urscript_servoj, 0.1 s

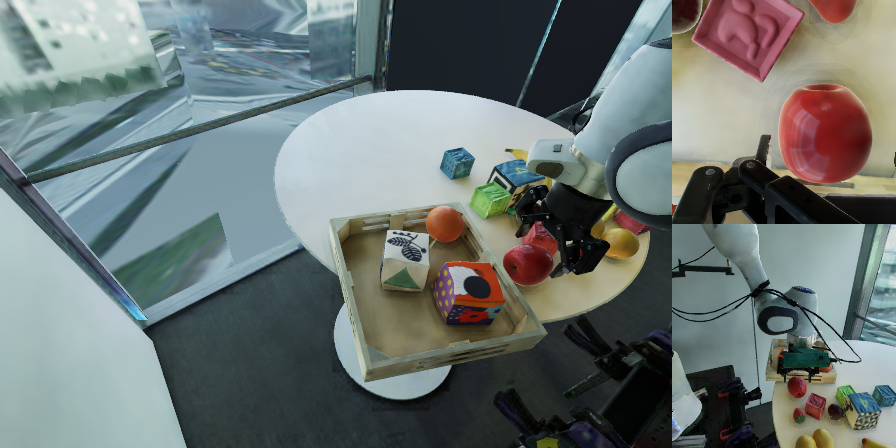R joints -1 5 -5 -153 3 158 -81, 414 -50 67, 0 -1 -100, -94 33 -1, 87. Camera 323 445 518, 57 -39 -72, -56 -83 0
servoj([-0.0137, 0.0816, -0.0936, -2.6700, 0.0609, 2.7531, -1.4053])
rq_move(1)

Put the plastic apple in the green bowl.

servoj([-0.0261, 0.2087, -0.0665, -2.6451, 0.1335, 2.8472, -1.4540])
rq_move(0)
